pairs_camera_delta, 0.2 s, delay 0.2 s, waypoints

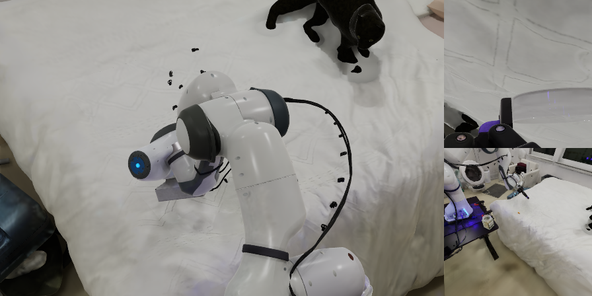R -64 27 1961, 39 -4 92, -91 13 39, 67. Camera 1454, 0 -74 -68

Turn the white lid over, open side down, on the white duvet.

position x=+18 y=-1 z=-6 rotation rx=-10.9 ry=+3.3 rz=-17.2 grip=-40
